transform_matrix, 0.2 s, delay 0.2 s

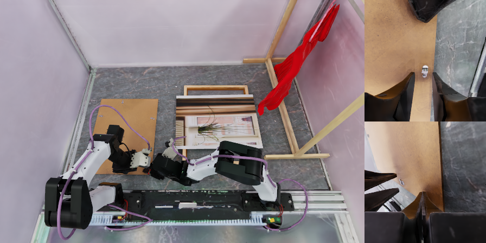R 135 197 15, 45 68 -58, -13 -59 -80, 0. L 133 278 27, -7 -30 -95, -100 2 7, 25. Camera -163 10 952, 50 3 -87, 0 -100 -3
right matrix: 0.883 -0.128 0.452 0.135 -0.434 -0.591 0.680 0.197 0.180 -0.797 -0.577 0.015; gripper: 0.000
left matrix: 0.003 -0.998 -0.068 0.133 -0.952 0.018 -0.304 0.278 0.305 0.066 -0.950 0.027; gripper: 0.025

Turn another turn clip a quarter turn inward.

right matrix: 0.883 -0.127 0.452 0.135 -0.427 -0.618 0.660 0.193 0.195 -0.776 -0.600 0.007
left matrix: -0.045 -0.995 -0.084 0.130 -0.951 0.069 -0.302 0.275 0.307 0.066 -0.949 0.019; gripper: 0.027
